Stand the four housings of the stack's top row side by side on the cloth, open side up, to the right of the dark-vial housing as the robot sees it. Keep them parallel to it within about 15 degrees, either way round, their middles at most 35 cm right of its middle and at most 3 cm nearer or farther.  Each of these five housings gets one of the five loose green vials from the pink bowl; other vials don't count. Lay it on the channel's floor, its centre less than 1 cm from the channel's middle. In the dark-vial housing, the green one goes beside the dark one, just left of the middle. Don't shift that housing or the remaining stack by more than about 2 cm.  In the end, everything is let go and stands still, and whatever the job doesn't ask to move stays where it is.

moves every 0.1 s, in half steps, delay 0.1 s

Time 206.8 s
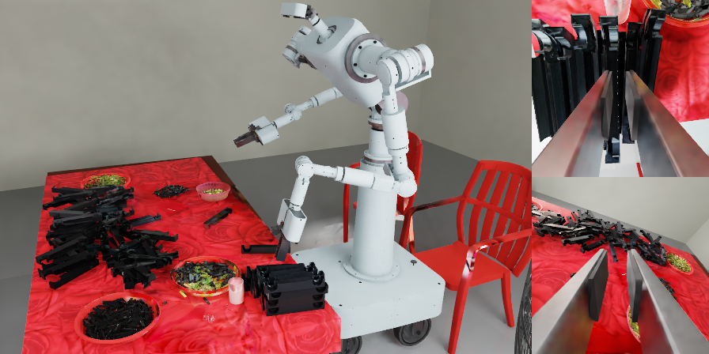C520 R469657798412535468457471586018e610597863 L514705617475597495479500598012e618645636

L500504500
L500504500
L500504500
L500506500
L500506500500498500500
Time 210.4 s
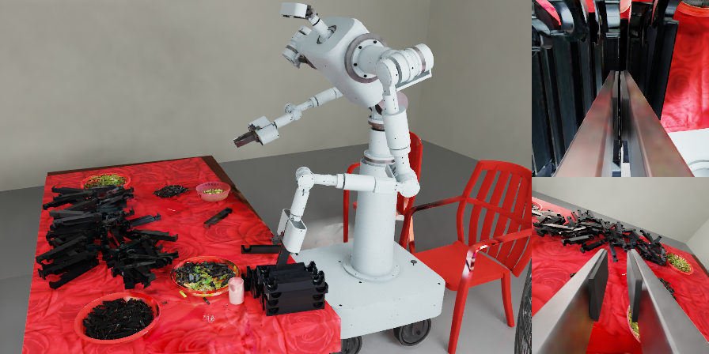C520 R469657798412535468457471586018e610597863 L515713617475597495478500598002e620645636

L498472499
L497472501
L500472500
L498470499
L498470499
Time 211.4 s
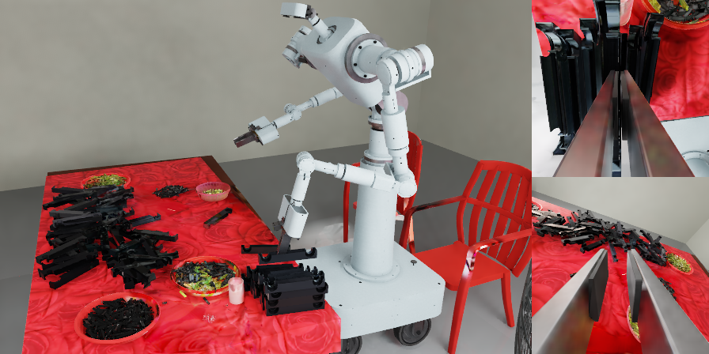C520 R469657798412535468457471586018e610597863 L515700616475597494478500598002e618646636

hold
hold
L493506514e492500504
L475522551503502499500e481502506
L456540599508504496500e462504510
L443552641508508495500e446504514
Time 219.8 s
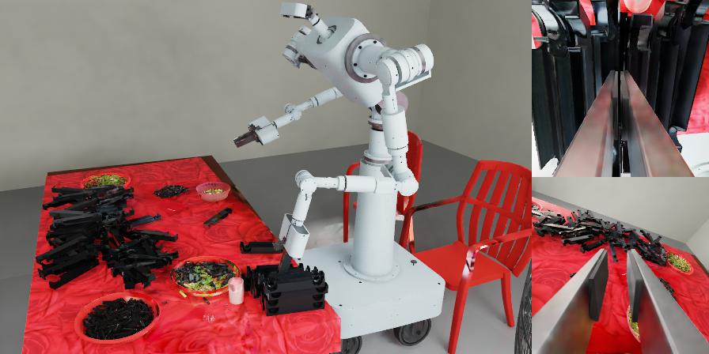C520 R469657798412535468457471586018e610597863 L516715609475597494478501597002e619645638

hold
hold
L500488500500500500506
L500476500
L499472502
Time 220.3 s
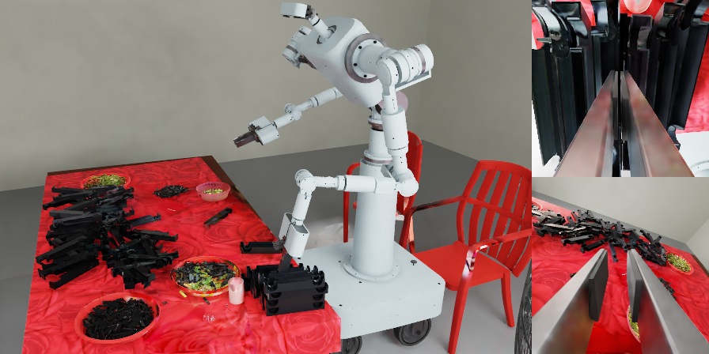C520 R469657798412535468457471586018e610597863 L516713609476597494477501597002e619645637

L500472500
L500472500
L498470499
L498472499
L498472499
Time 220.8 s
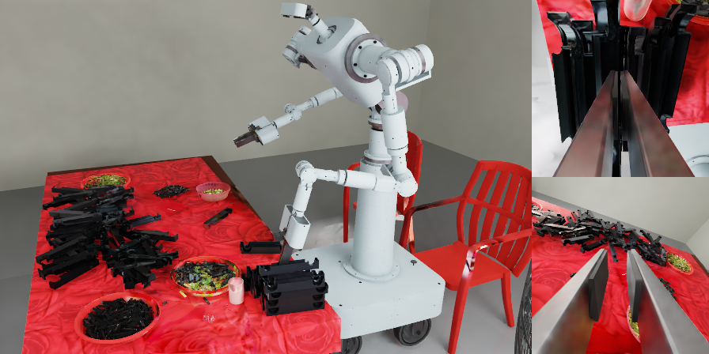C520 R469657798412535468457471586018e610597863 L517706608476597494477501597002e618645637

L498480499e498500487
L497478501e498500487
L500474500
L498472499
L498480499
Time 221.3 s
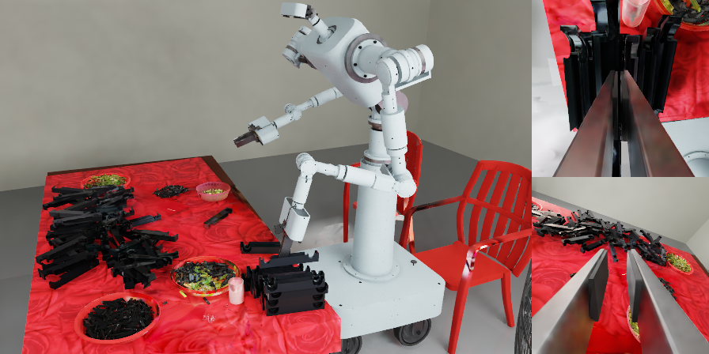C520 R469657798412535468457471586018e610597863 L516699609476597494478501597002e617646635

L498490499
hold
hold
hold
L493506512e496500499
L475520544504500499500e486502503
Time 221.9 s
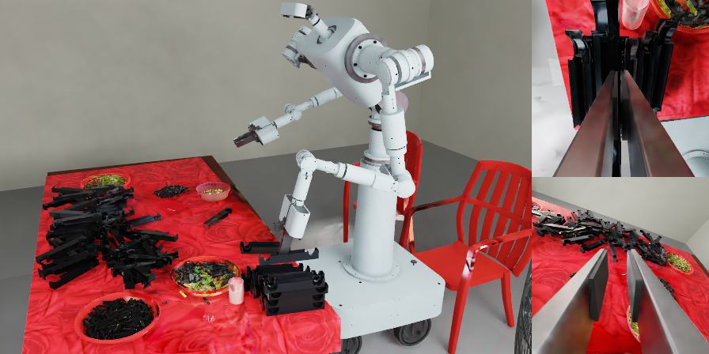C520 R469657798412535468457471586018e610597863 L516697609476597494477501597002e615646635

L455538590510504497500e469504508
L439550633512506496500e454504511
L433556669510508495500e443502516
L434556693508510496500e436500519
L444554707506512496500e430498524
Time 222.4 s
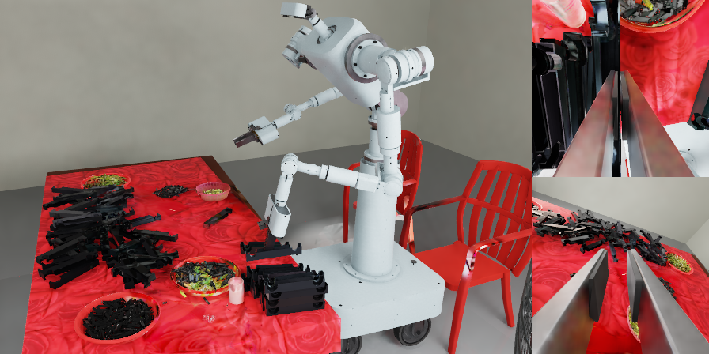C520 R469657798412535468457471586018e610597863 L503709641479598502481494598002e606646638

L461550709501514496500e425494526
L473544699497516501500e427492527
L487538678495516502500e431488526
L499536651492514504500e434486525
L501532620489512507500e442486524
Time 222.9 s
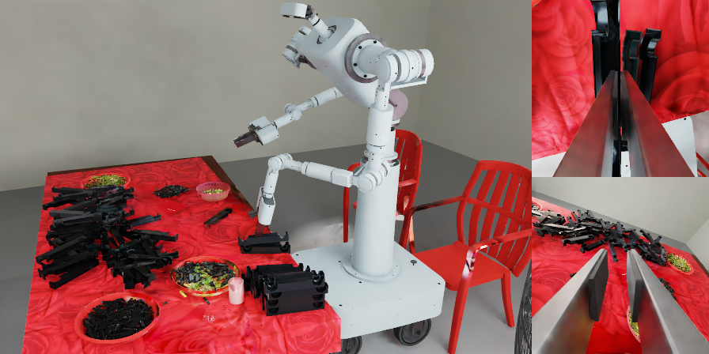C520 R469657798412535468457471586018e610597863 L495722692480598504492494599002e588645644

L503526586489510507500e453486519
L502518558492508505500e465488515
L502512530494506504500e480494508
L500504511e493498502
hold
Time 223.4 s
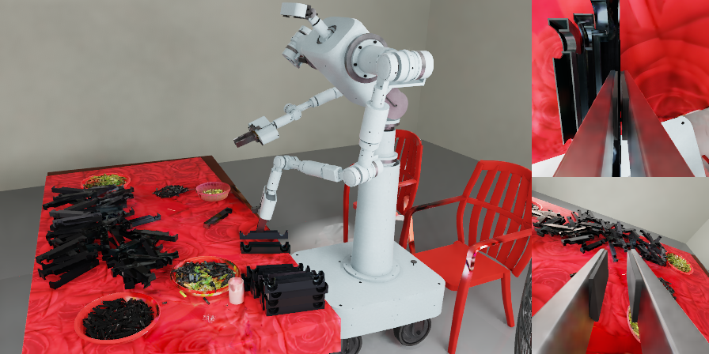C520 R469657798412535468457471586018e610597863 L496727709475597499499501600002e578642649

hold
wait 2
L501510498
L501520498
L499522497500498500500e527502527
L499520497e533504533
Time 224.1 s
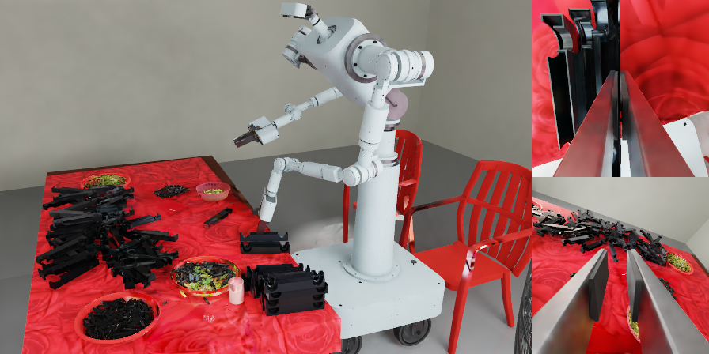C520 R469657798412535468457471586018e610597863 L496730709475597499499501600002e578642649

L506522500
L504524495
L502522494
L500518494e516500514
L499512496e519500518
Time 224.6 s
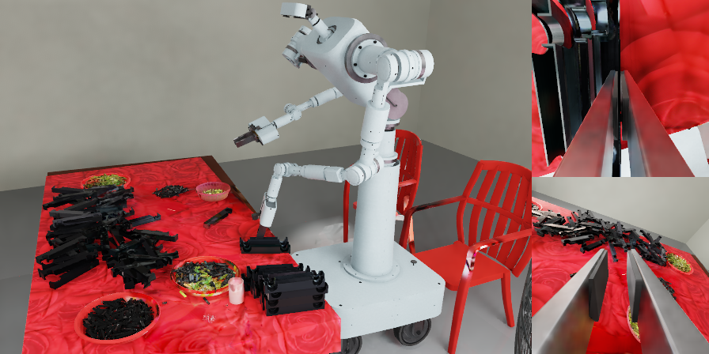C520 R469657798412535468457471586018e610597863 L496735708475597499499501600002e581642653

L504508501
L502508501
L502506501500500500514
L503502499500500500510
hold
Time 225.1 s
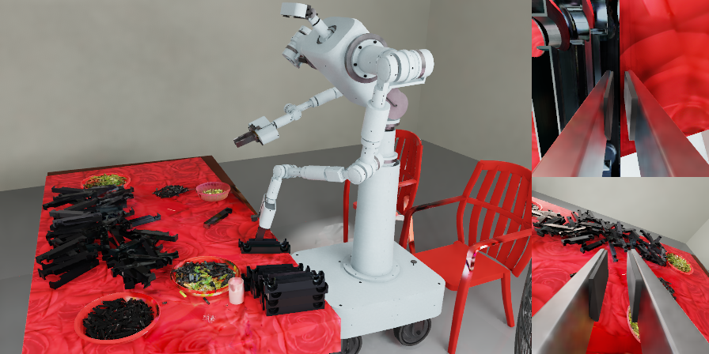C520 R469657798412535468457471586018e610597863 L495736708474597499499500600011e583642656

hold
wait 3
L500490500
L500480500
L497476501
L499478502
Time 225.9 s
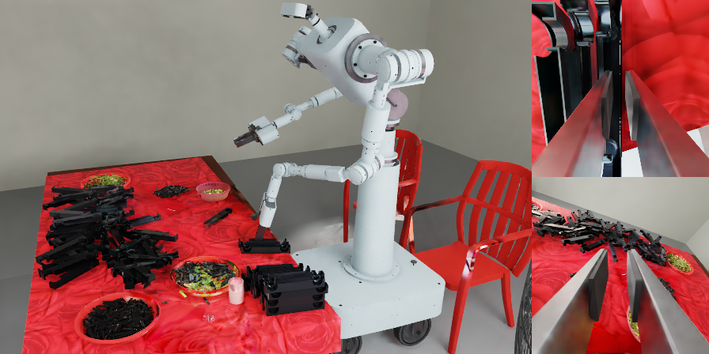C520 R469657798412535468457471586018e610597863 L495734708474597499498500600012e584642656

L500478500
L500476500e512502507
L500486500e512500509
hold
hold
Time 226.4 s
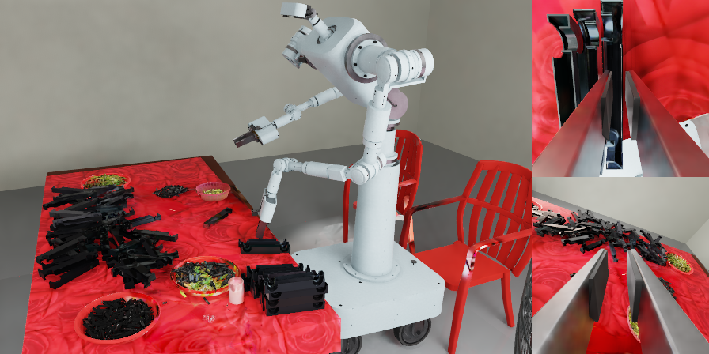C520 R469657798412535468457471586018e610597863 L496730708475597499499501600012e586642656

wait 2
L498498493e503502497
L496492469503496497500e512504491
L495486437506492494500e524508487
L497480401507490492500e534510482
L501474368507488492500e542510477
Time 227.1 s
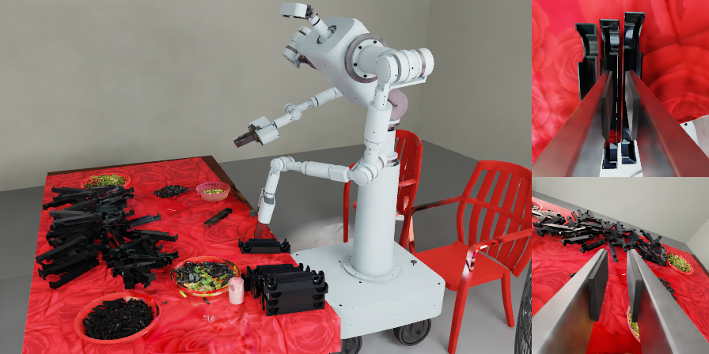C520 R469657798412535468457471586018e610597863 L495727699477597502496497600012e589643655

L507468339506486494500e547510475
L518462315506484496500e554510473
L532454295504484499500e556508474
L548446285501486503500e560506475
L562438288496488505500e558502476
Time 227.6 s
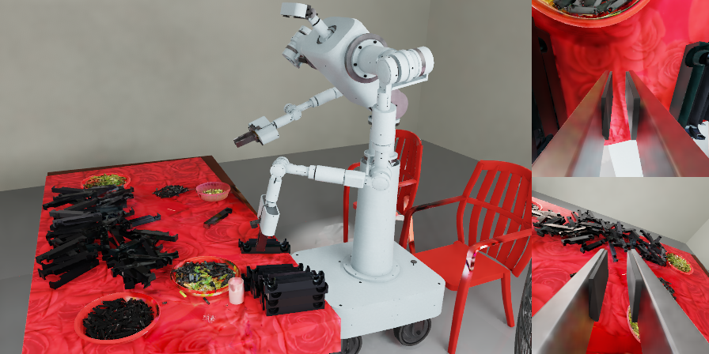C520 R469657798412535468457471586018e610597863 L499716652480598504484493599012e601645648

L571432304494490506500e552500479
L575432327492492505500e545498482
L568438359490494505500e537498486
L554450396492496505500e529498489
L534470442495498502500e517498493
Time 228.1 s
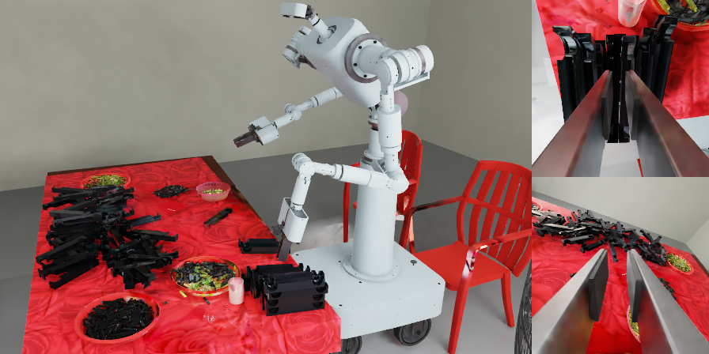C520 R469657798412535468457471586018e610597863 L516700608476597496478499598012e613645644

L516488478e507500498
L503498497
hold
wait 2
L501510498
L501518498
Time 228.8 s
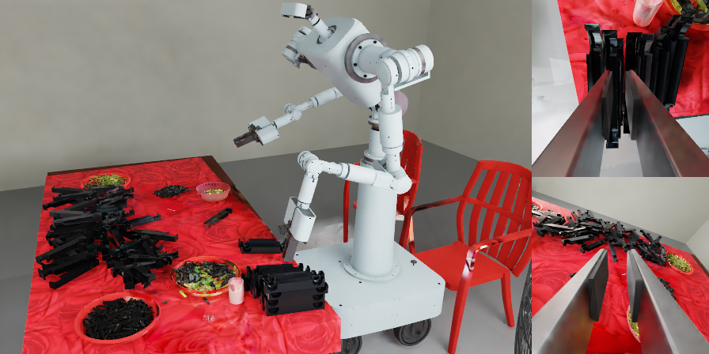C520 R469657798412535468457471586018e610597863 L520697602475597494478500597012e615645642

L503522499
L503522499e522500474
L504524499e525500471
L505524498
L503524499
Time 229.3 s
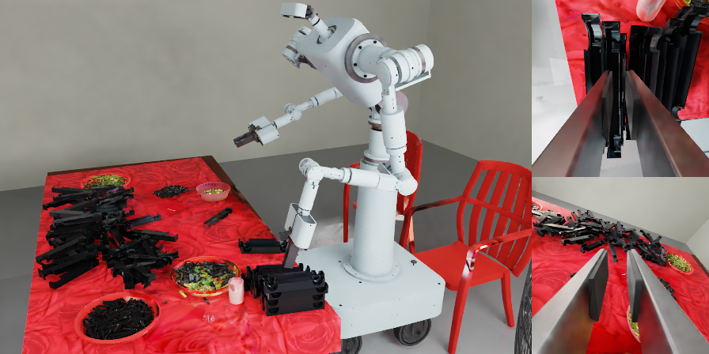C520 R469657798412535468457471586018e610597863 L520703602475597494478500597012e619645639

L500522500
L503522499
L503522499e516498486
L502524501e514498484
L503524499
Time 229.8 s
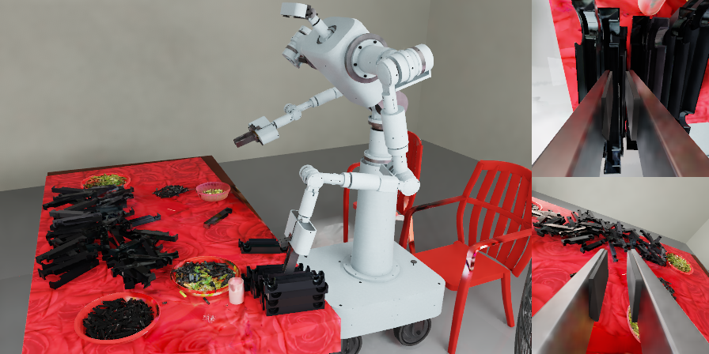C520 R469657798412535468457471586018e610597863 L520709602475597494477500597012e620645638

L502522501
L500522500
L500516500
L502510501
L500504500499500502495
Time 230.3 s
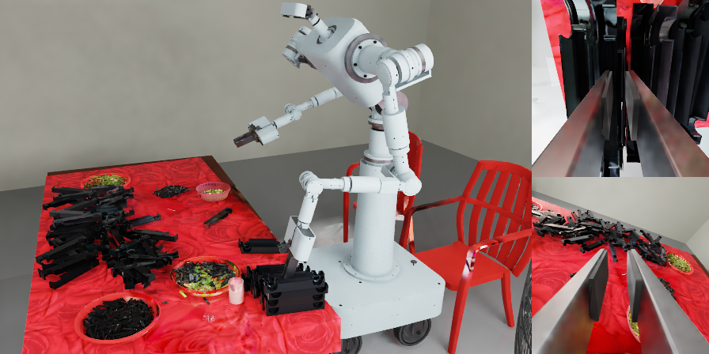C520 R469657798412535468457471586018e610597863 L520714602475597494478500598012e621645637

L500502500499502502495
L502502501500500500495
L500500500500500500495
hold
hold
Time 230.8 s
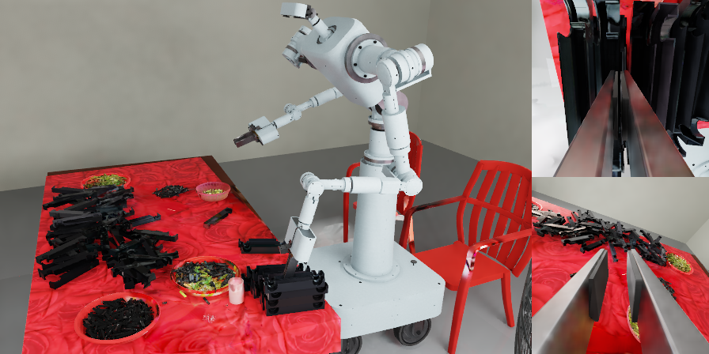C520 R469657798412535468457471586018e610597863 L520714602475597494478500598002e622645637

hold
L500488500500500500506
L500476500
L498472499
L498472499
L498470499
L498470499
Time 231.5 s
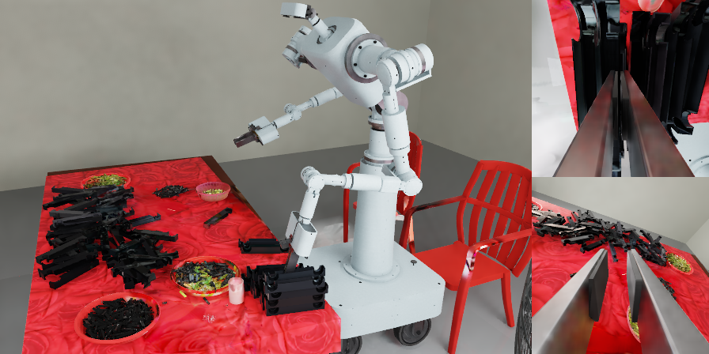C520 R469657798412535468457471586018e610597863 L521708602475597494478500598002e622645637

L498472499
L498472499
L498478499
L497478501
L500474500
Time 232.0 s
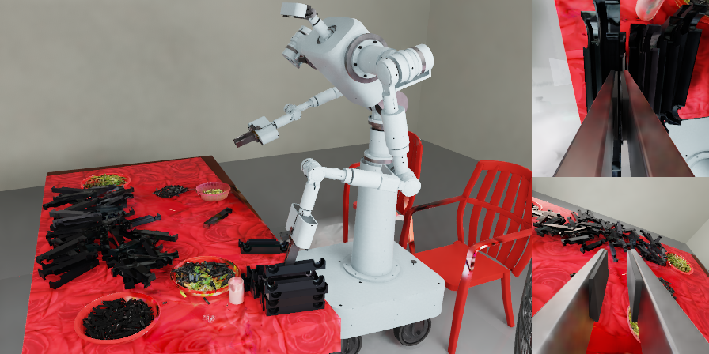C520 R469657798412535468457471586018e610597863 L521702602475597494478500598002e620645636

L498470499
L498470499
L498472499
L498484499
L498494499
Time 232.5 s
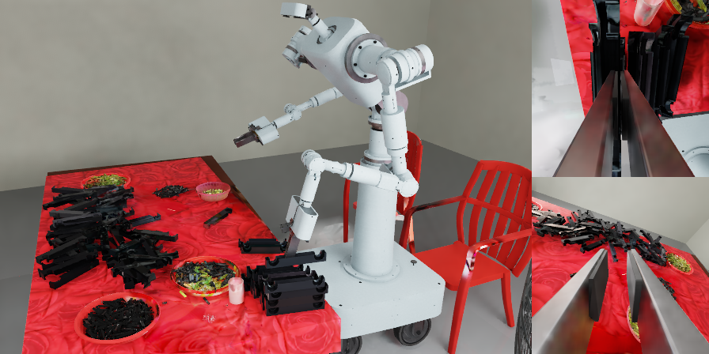C520 R469657798412535468457471586018e610597863 L521695602475597494478500598002e619645636

hold
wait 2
L491506512503500499500e494500500
L474520544505500498500e483502505
L452538587510502497500e471504511
L433554633512504496500e458504517
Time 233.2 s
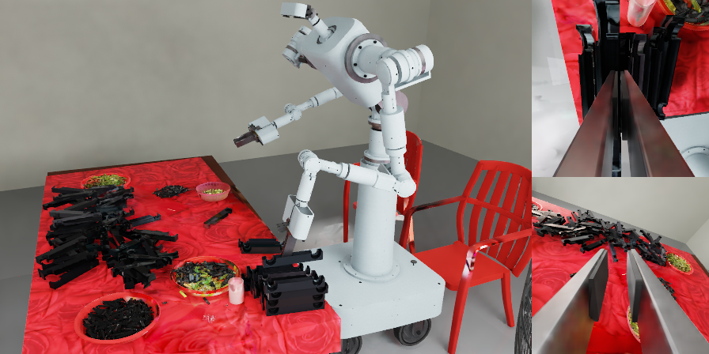C520 R469657798412535468457471586018e610597863 L517698608476597497478498598002e615646637

L424560670513506494500e445504518
L424558700513510494500e434502523
L431554720508512495500e427498527
L446546727504512495500e423496530
L461538720499514497500e421492531
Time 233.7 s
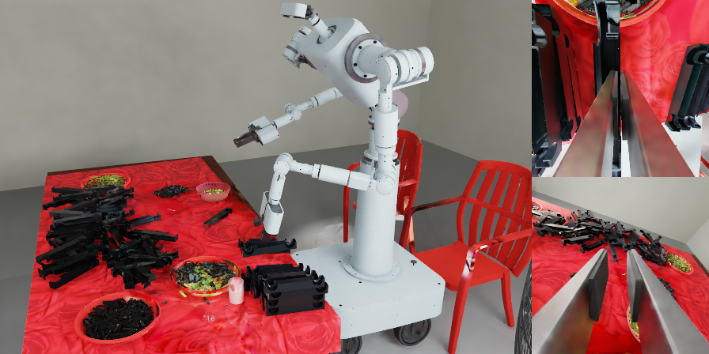C520 R469657798412535468457471586018e610597863 L499713657482598507483489598002e600646642

L473532703496514501500e422488533
L486528680492514504500e426484533
L494524651489514507500e433482531
L500520619488512510500e443482528
L500514587488510510500e455484524
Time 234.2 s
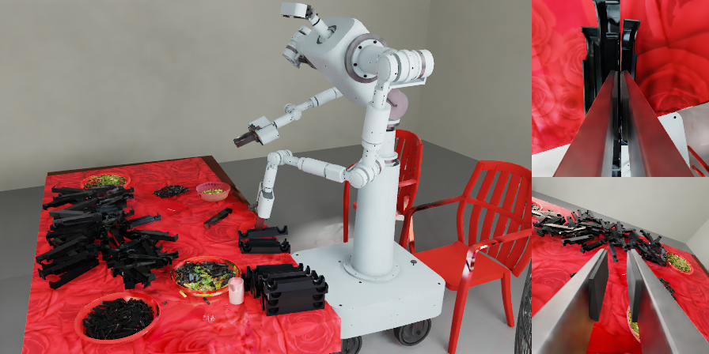C520 R469657798412535468457471586018e610597863 L495722705480598504494495600002e582643650

L500512559491508507500e465486519
L497506531494504504500e479492511
L498502510e492496504
hold
hold
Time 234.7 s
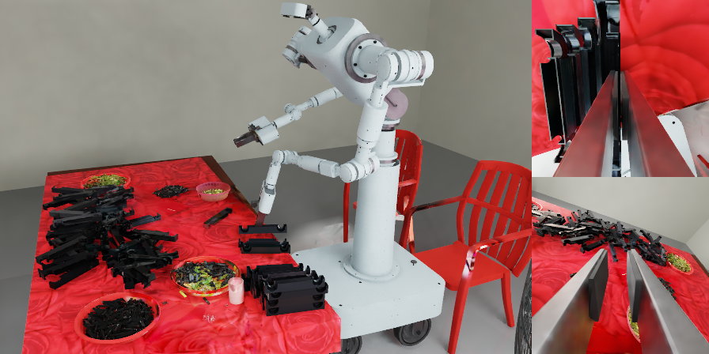C520 R469657798412535468457471586018e610597863 L495724716475597499499501600002e576640654

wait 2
L500508500
L500516500
L500520500e525502524
L498520499e532502531
L506522502
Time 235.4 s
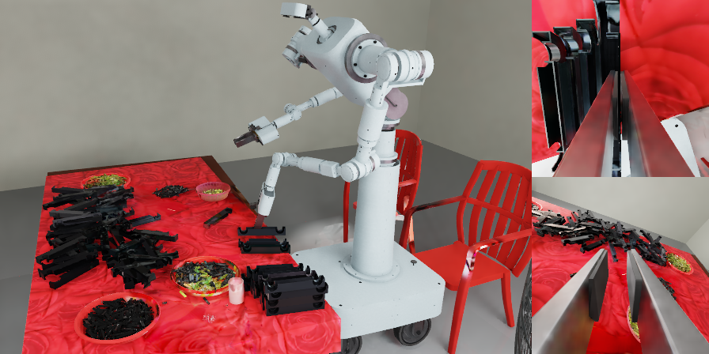C520 R469657798412535468457471586018e610597863 L494727716474597499499501600002e577640656

L502520501
L503520499
L501520496e517502512
L499520496e518502515
L503520497
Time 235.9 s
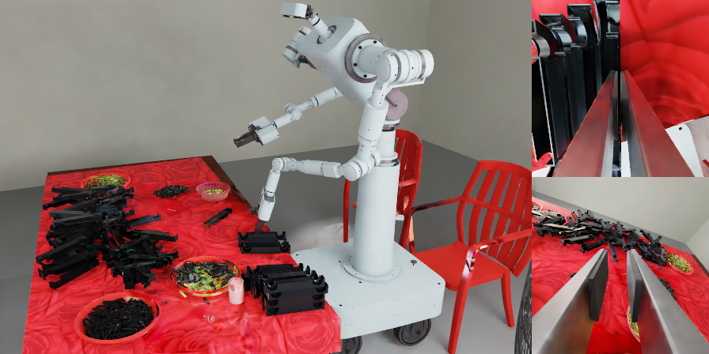C520 R469657798412535468457471586018e610597863 L494732715474597499499501600002e579640659

L502520494
L502520494
L501512496
L500506500
L500506500
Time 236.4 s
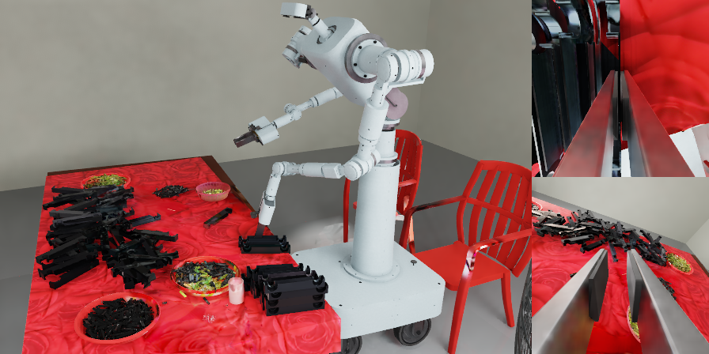C520 R469657798412535468457471586018e610597863 L495736715474597499499501600002e580640660

L501506498502500501514
L500502500502500501510e509502505
Le508500507
hold
hold
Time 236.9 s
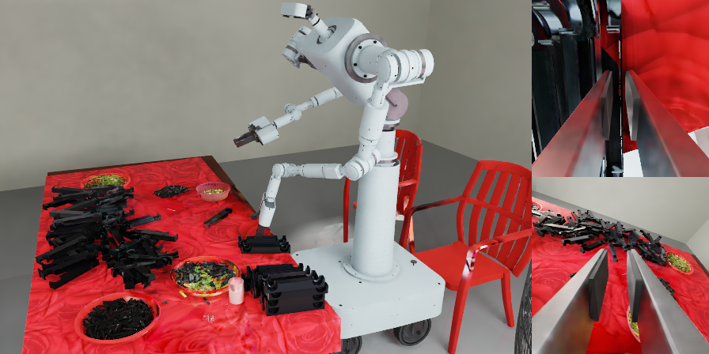C520 R469657798412535468457471586018e610597863 L495737714475597499499500600012e581640661

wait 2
L500490500
L500480500
L500478500
L500478500
L500476500
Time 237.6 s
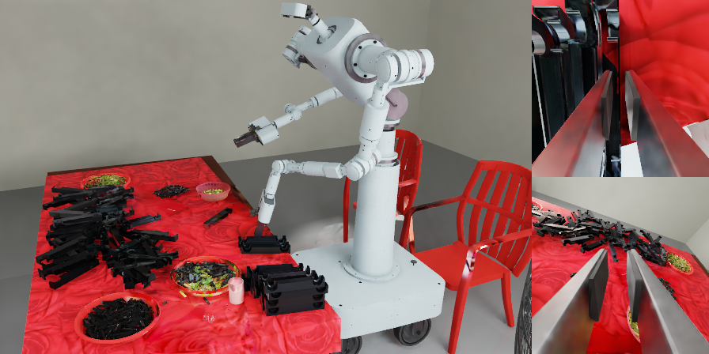C520 R469657798412535468457471586018e610597863 L494733714474597500498500600012e582640661

L499476502
L499486502
hold
hold
hold
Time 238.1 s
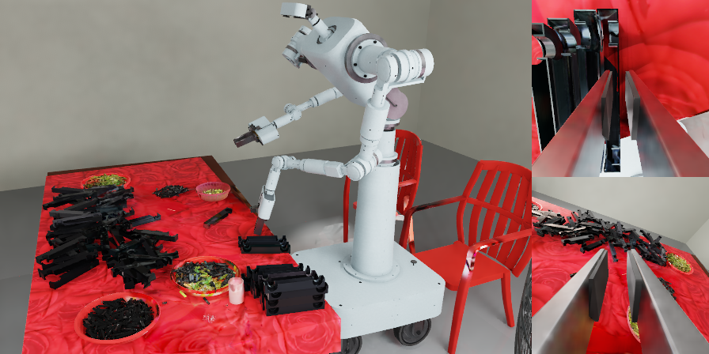C520 R469657798412535468457471586018e610597863 L494729715474597500498500600012e583641661

L501498492e503502497
L497494467501498496500e509504493
L493490436505494493500e516508485
L489482400505490491500e525510479
L491476365506486489500e531512473
L497470333507484492500e539514469
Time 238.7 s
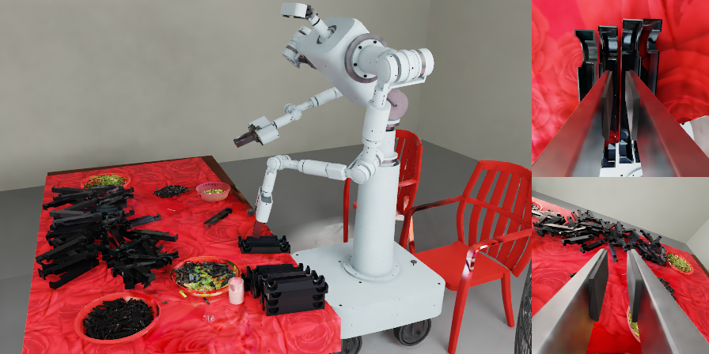C520 R469657798412535468457471586018e610597863 L493726698480598502494497600012e587642657

L507464305506486494500e546514466
L522456285506486496500e547512464
L535444274504484501500e549510465
L552434272501486504500e550508467
L567426280495490507500e547504470
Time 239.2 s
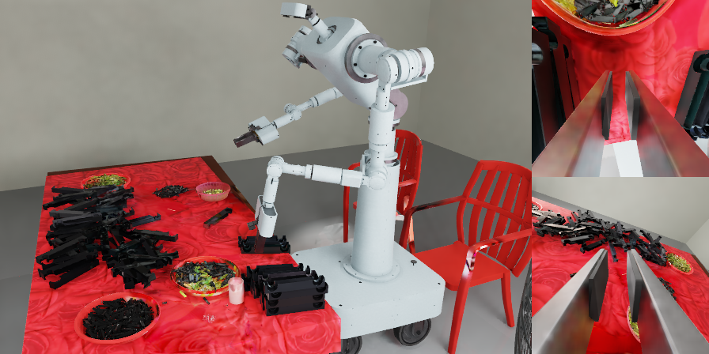C520 R469657798412535468457471586018e610597863 L498713645482598504483493598012e598645648

L575422299491492507500e544502473
L577424328491494507500e538502478
L570432364491496507500e532500482
L556446403491496507500e526500488
L535466445494498504500e517500493
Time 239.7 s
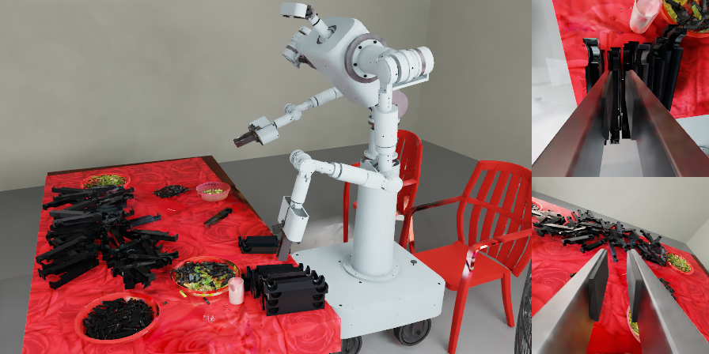C520 R469657798412535468457471586018e610597863 L516695600476597496478498598012e608646642

L516488480e505500498
L502498494
hold
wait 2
L502510501
L502520501
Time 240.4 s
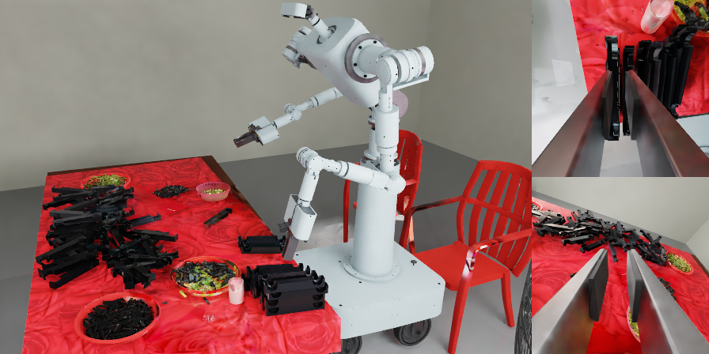C520 R469657798412535468457471586018e610597863 L519692595475597495478500598012e610645641

L504524501
L503524499e523500477
L503524499e525500471
L505524498
L504524499
